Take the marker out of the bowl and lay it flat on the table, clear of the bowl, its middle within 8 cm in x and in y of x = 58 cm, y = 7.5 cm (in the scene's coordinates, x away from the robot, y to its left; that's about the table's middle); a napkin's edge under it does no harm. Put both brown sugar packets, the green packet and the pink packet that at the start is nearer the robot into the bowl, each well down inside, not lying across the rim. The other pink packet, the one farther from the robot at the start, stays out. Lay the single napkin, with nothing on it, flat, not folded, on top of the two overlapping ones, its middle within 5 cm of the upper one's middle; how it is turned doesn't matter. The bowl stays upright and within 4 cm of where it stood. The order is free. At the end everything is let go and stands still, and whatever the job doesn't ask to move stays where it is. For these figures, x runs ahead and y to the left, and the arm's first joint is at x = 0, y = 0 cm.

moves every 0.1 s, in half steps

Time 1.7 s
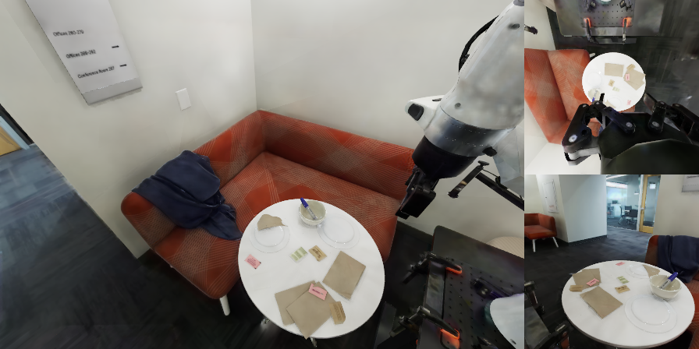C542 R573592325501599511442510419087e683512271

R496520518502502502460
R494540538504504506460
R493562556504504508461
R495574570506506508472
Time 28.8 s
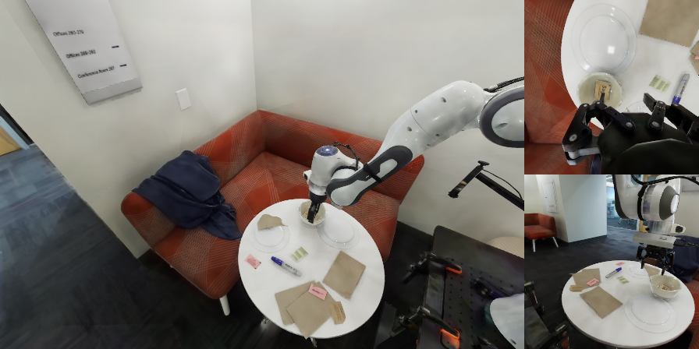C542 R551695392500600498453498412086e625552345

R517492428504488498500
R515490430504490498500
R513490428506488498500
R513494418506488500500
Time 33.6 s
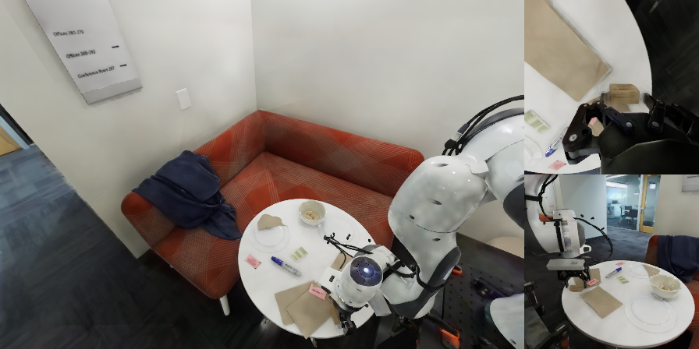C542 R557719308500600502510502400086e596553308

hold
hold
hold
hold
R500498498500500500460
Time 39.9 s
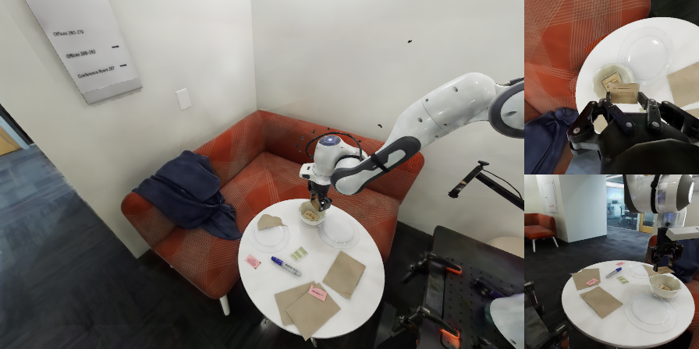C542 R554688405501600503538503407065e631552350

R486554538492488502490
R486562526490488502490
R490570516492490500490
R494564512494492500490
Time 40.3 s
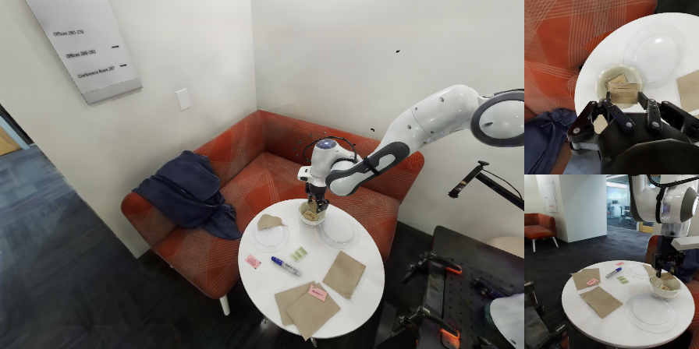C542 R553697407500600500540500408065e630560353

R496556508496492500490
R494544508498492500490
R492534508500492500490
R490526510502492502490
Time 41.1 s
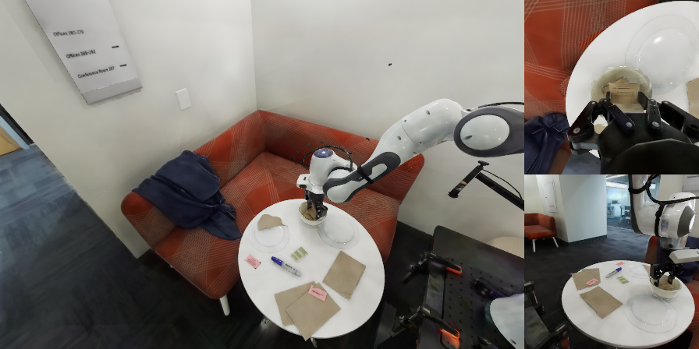C542 R553707407501600498541498409065e628568355

R492518510502494502490
R492512510502494502490
R492506510502494502490
R492502510502494502490
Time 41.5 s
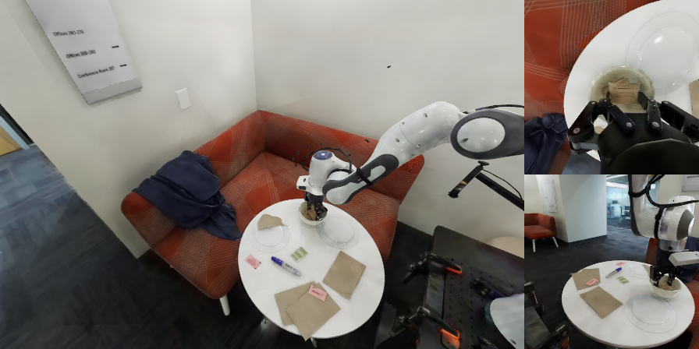C542 R553709407501600498541498409065e628569355

R494500510502494502490
R494500508
R496502504
hold
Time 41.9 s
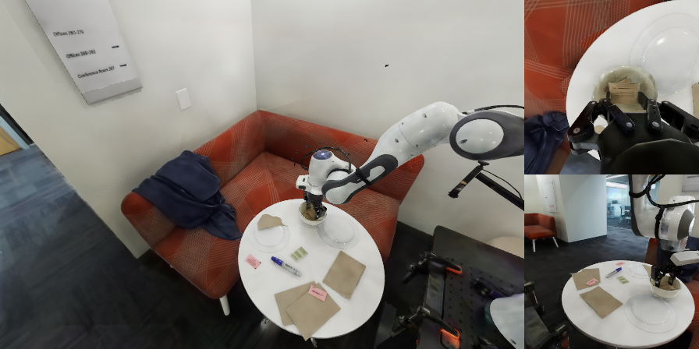C542 R553709408501600500543499410065e627570355

hold
hold
hold
hold
hold
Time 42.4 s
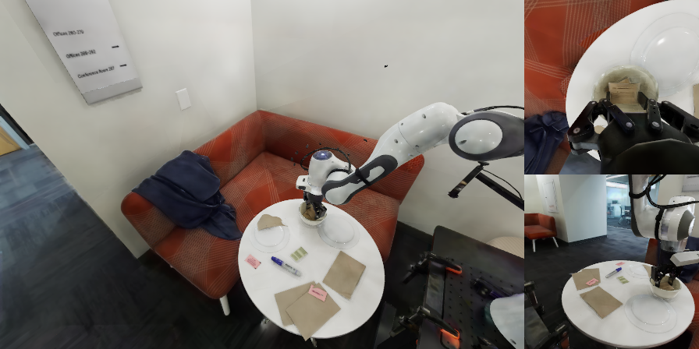C542 R552709408501600499543499410065e627570355

R500498498500500500514
R500496498500500500509
R502470498500500500509
R502446498
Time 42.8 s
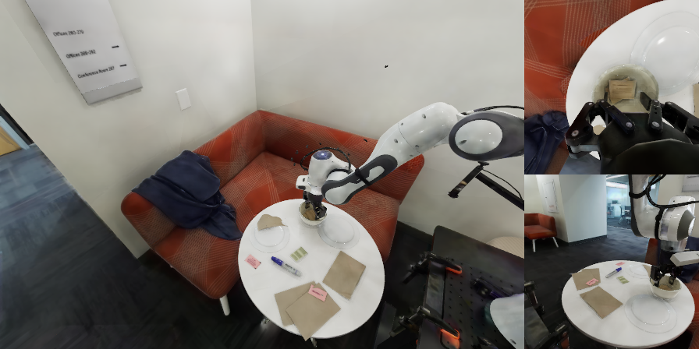C542 R552709408500600499543499410073e627569355

R500408492
R500376480500496498500
R495392444498492496500
R495420414496490494500
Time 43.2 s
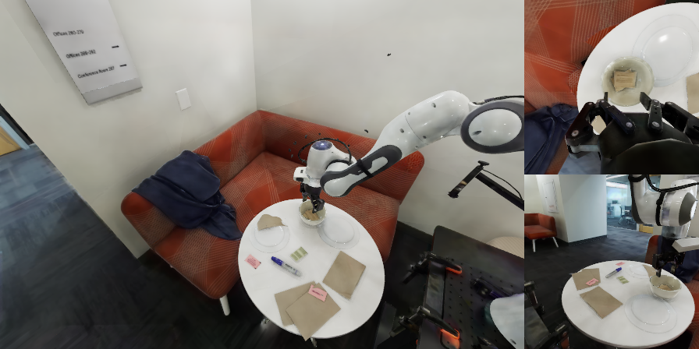C542 R547696408498600501545502411073e627562353

R495452398496492494500
R495480390496492494500
R491494392498496494500
R485498398498496496500
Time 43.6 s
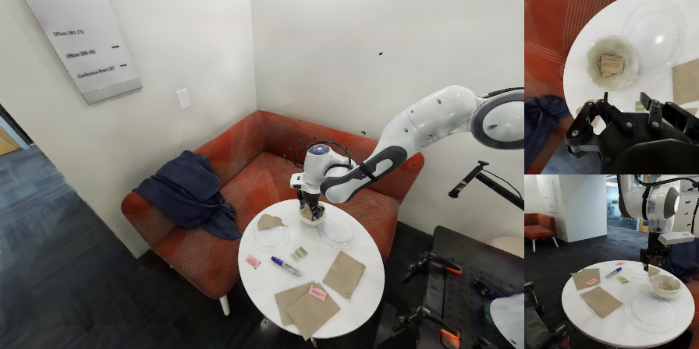C542 R543694394499600499550499414073e625557349

R481502402
R481506406502498496500
R481508410504498498500
R481516414504496498500
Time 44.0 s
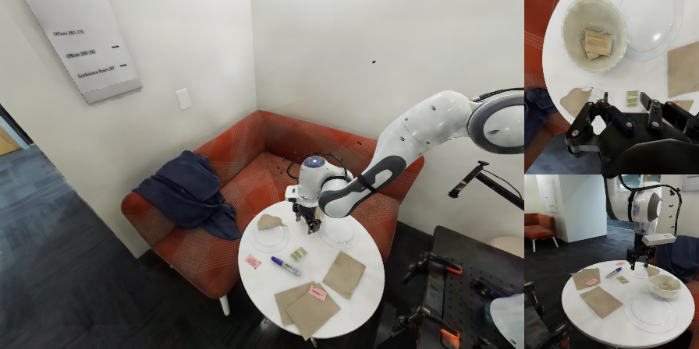C542 R537697380499600497553498415073e621557346

R483524420506496496500
R485530426506496496500
R481542430506496498500
R481550434
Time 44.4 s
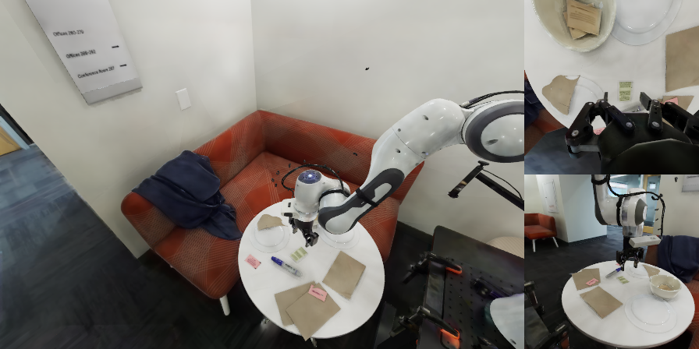C542 R533702368500600498556498417073e616559342

R485546448504498500500
R494550468
R498548486504498500500
R498544498
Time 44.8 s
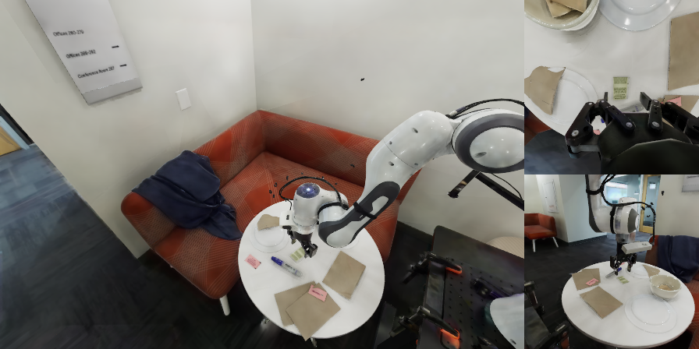C542 R531710361500600498558498419073e612563341

R496538502
R496532502
R496526504
R496524504
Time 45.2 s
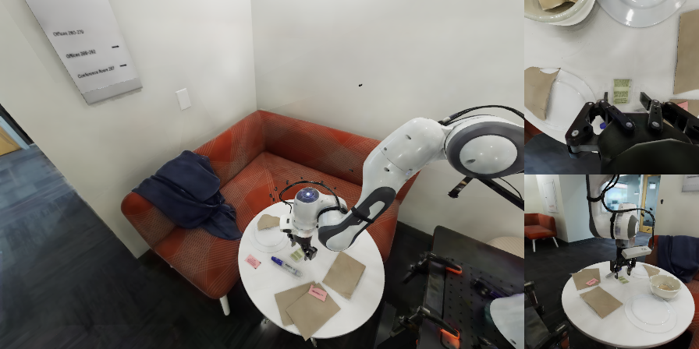C542 R532714362500600498559498419073e611566342

R496522504
R496522504
R496522502
R496516502
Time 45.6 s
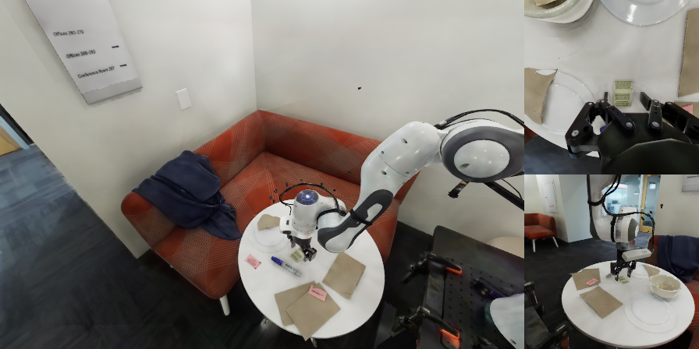C542 R532717362500600498559498419073e610569342

R496510502
R496506502
hold
hold
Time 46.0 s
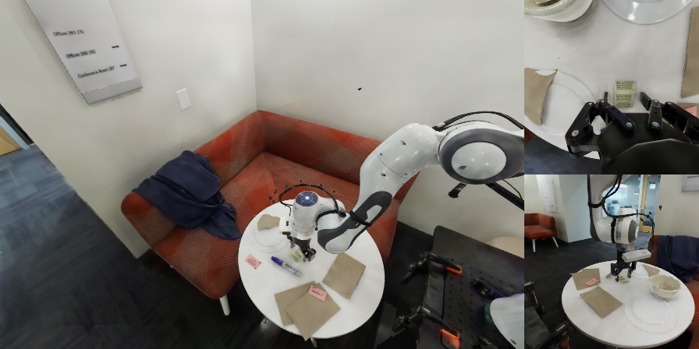C542 R531718362500600499559499419073e609570342

hold
hold
hold
hold
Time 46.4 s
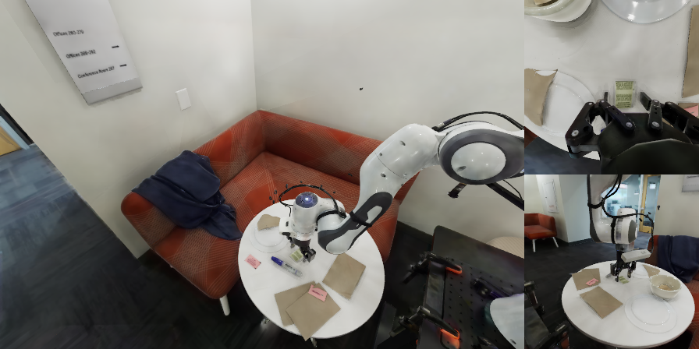C542 R531718362500600500558500419073e609570342

hold
R500498498500498500460
R500498498500498500460
R500498498498500500460
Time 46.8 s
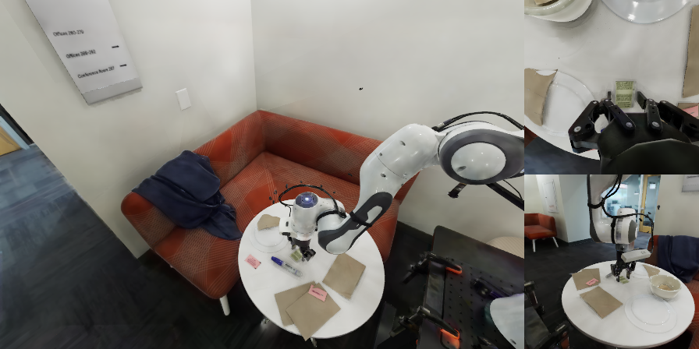C542 R531718362500600500558500419055e609570342

R502498498498500500460
R502498498498500500460
R504502496498500498460
R504502496498500498460
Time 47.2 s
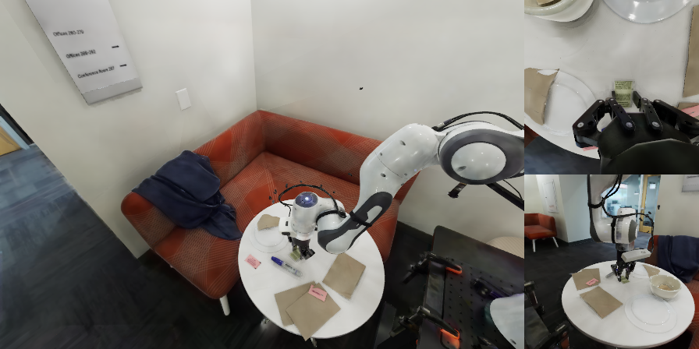C542 R531718363500600500558500419043e609570342

R504502496498500498460
R504502496
R504502496
R504502496
R504502496
R504500496
R504500498
hold
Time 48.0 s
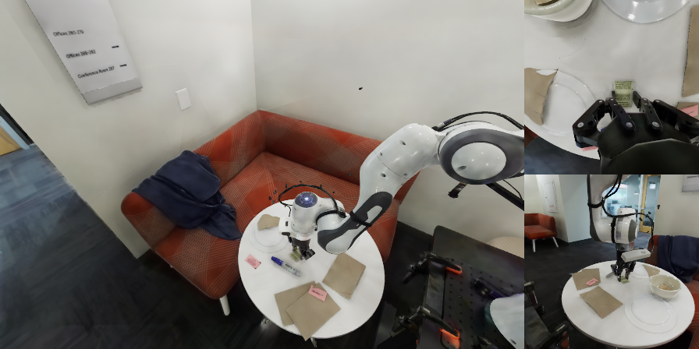C542 R531718362501600500558499419043e609570342

hold
R502474500
R502448502500502500490
R502406506500508502490
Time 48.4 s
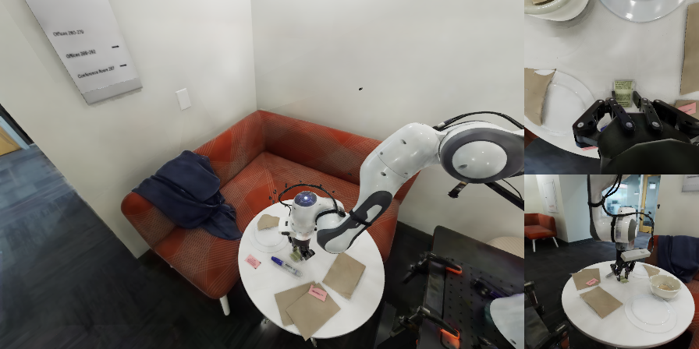C542 R530717361501600498557498418043e610568342

R506368510502514502490
R520344528504518500490
R534334544504520498490
R549368562506520498490
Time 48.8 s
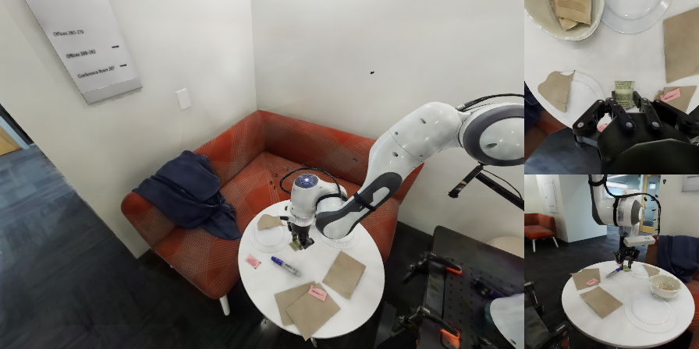C542 R530699366500600497550498413043e615558342

R559408573506520498490
R563442577504518498490
R559466579502516500490
R555474583502514500490
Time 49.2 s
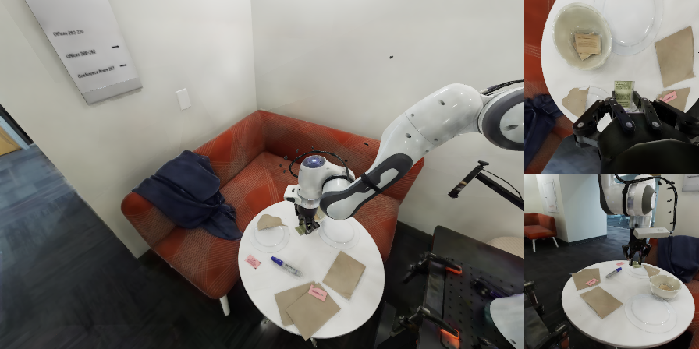C542 R537692376501600498542498409043e621552343

R551476588504514500490
R545472592504514500490
R541472596506514500490
R539472598506514500490
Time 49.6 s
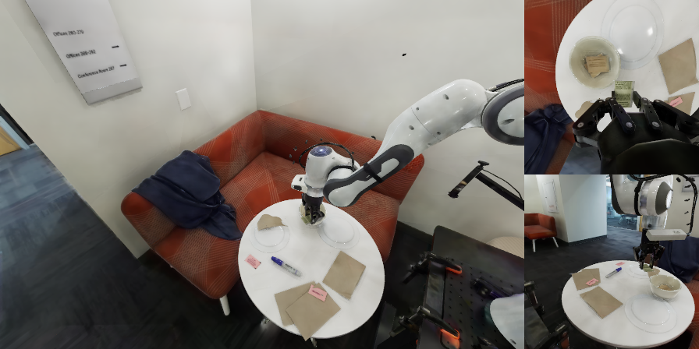C542 R545691390500600497533497406043e626552346

R539474600506512500490
R537478600504512500490
R537482600504512500490
R525516582504514500490
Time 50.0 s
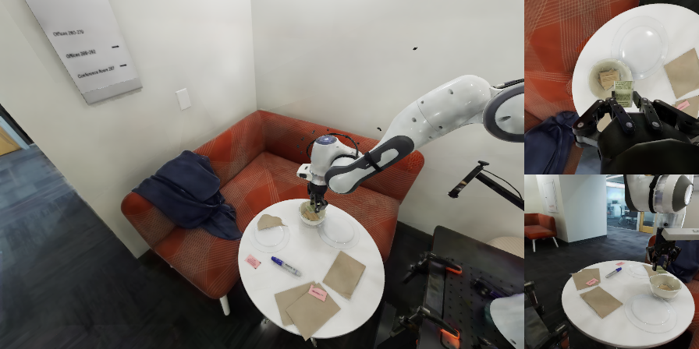C542 R552689402501600497526497403043e629553349

R515546564504514500490
R502556542504510502490
R492560528504508502490
R484554524506506502490
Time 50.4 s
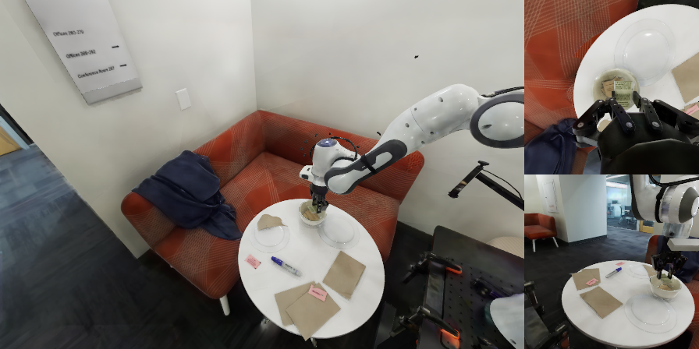C542 R556697406502600495522495403043e629559352

R482544524508506504490
R480532526510504504490
R482524526512504502490
R484518526512504502490
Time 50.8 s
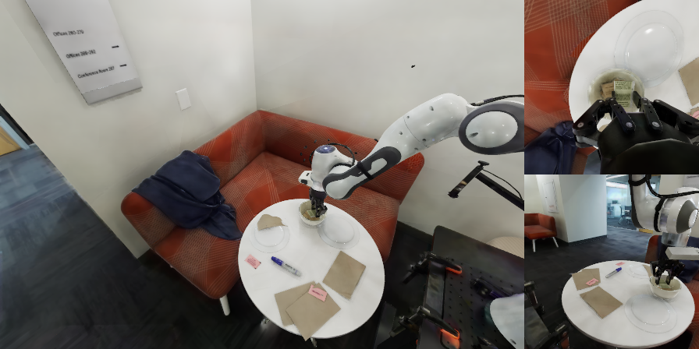C542 R555704405501600494521494402043e628564353

R484514526512504502490
R484512526512504502490
R486512526512504502490
R486514526512504502490
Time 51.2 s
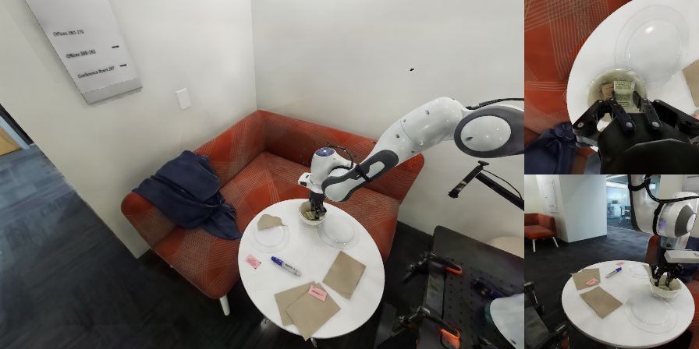C542 R555706405501600494521494402043e627566353

R486510526510504502490
R488504526510504502490
R488498528512504502490
R488494526512502502490
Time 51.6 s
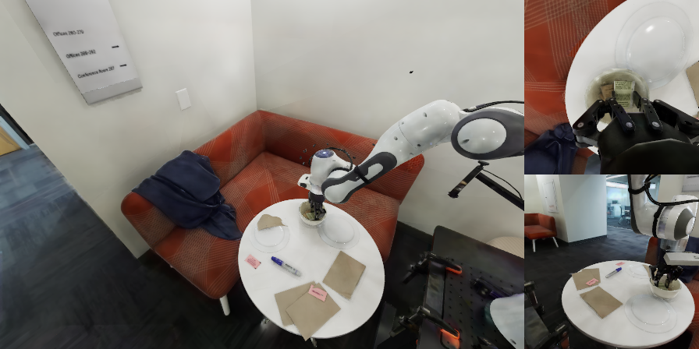C542 R555708405501600494521494402043e626567354

R488494526512502502490
R488494526512502502490
R492494520510502500490
R496496514506502500490
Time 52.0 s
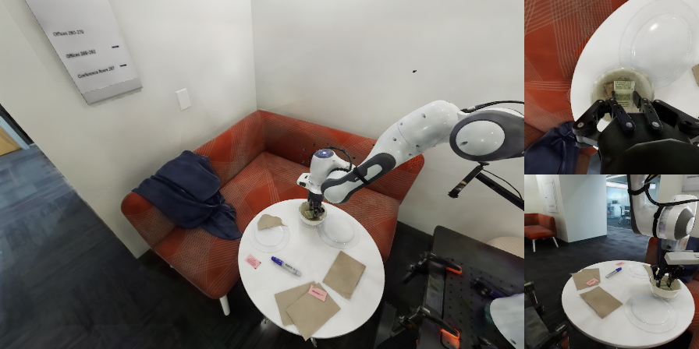C542 R553708408500600498520498402043e625567353

R498496508
R502498504
R504498502
hold
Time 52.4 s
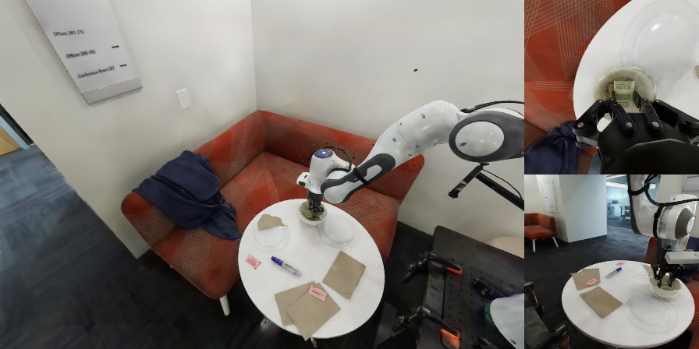C542 R553708409500600499519499402043e625567353

hold
hold
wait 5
R502498498500500500521
R502498498500500500522
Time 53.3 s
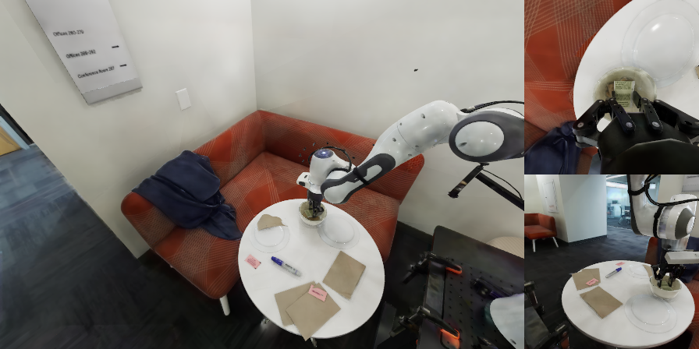C542 R553708409500600499519499402043e625567353

R502468498500500500522
R502440498500500500515
R500406478500508500506
R502382454498516498500
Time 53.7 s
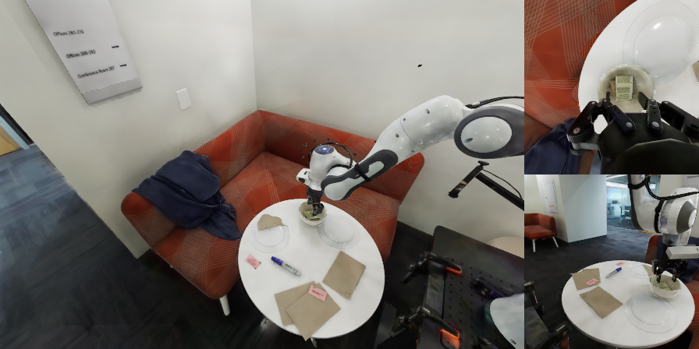C542 R551701410499600501517501402065e625563352

R503406422496520496500
R507440396494520496500
R509474382494522496500
R509492406496516496500
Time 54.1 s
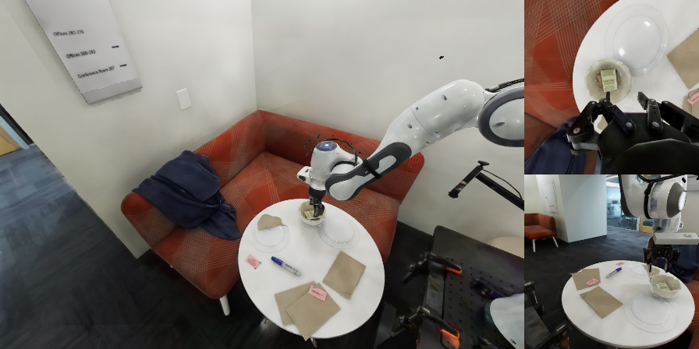C542 R550692400500600500509500400065e626553347

R503502410498518498500
R501502414498518500500
R499504410500520500500
R499498430500516500500
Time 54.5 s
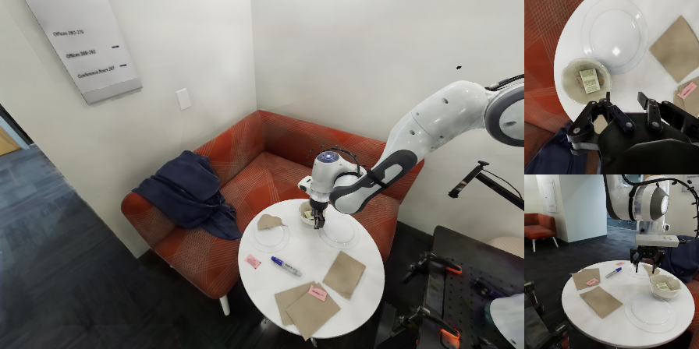C542 R550695384500600499500499400065e624550343

R499498428500518500500
R497498424502520500500
R497500414502522500500
R497498430502516498500
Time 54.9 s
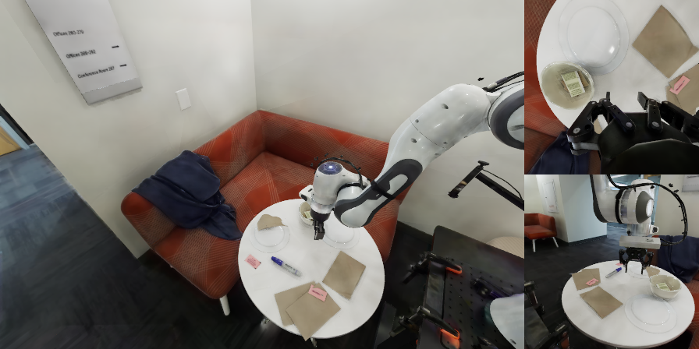C542 R548697373500600499491499400065e621548339

R497498426500516498500
R495500426500518500500
R495504416502522500500
R497500434502518500500
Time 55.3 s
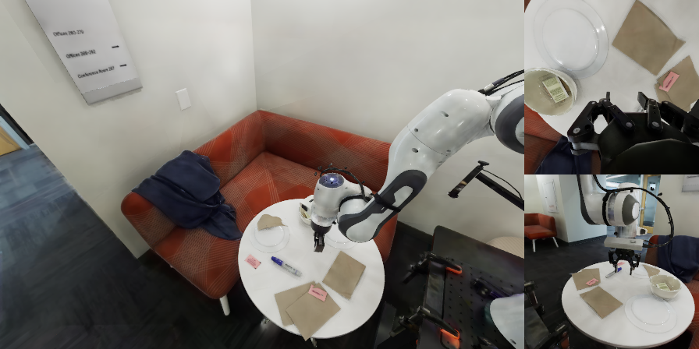C542 R547699361500600499483499401065e617546335

R497502430502518498500
R495502428502518500500
R493504418502520500500
R495500436502516500500
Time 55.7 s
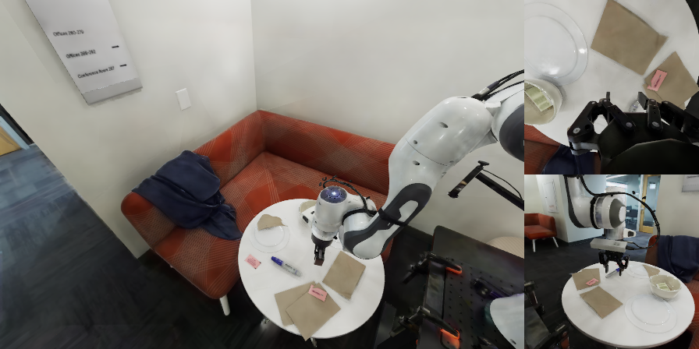C542 R546702350500600499475499403065e613546329

R495502432500518498500
R493502430502520500500
R491506420502522500500
R493502436502516500500
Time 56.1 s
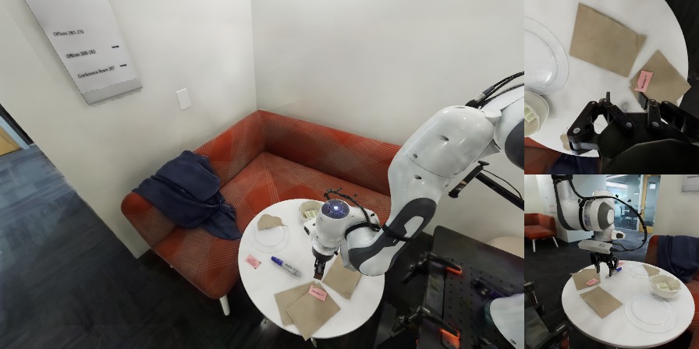C542 R545704338500600499466499406065e609546324

R493504432502516498500
R491508430502518500500
R491510432502518500500
R493524442500518500500
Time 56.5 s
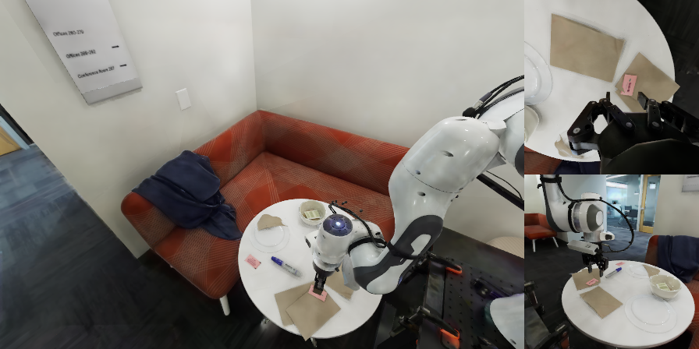C542 R544706327500600499459499409065e605546318

R496534458500516500500
R496540476500514500500
R496542488502512500500
R494540496502508500500
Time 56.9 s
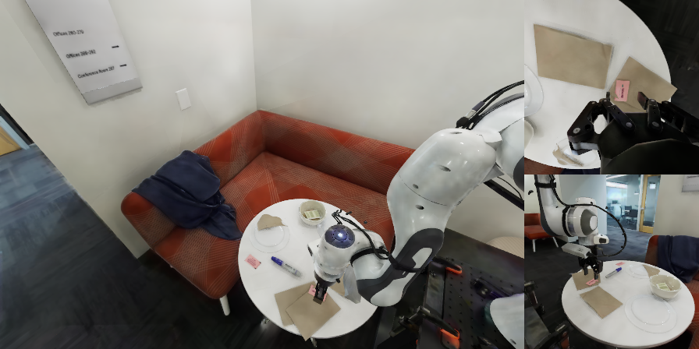C542 R545710323500600499454499411065e602548315

R490536500502506500500
R486534502
R484532504
R484532504
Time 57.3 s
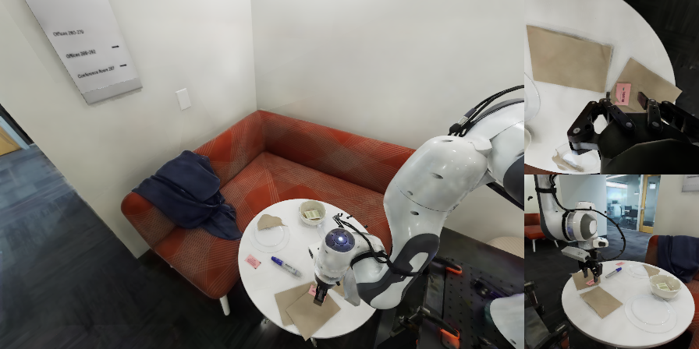C542 R545713322500600499452499412065e600551314

R484532504500504500500
R484528504
R484522504
R484518504
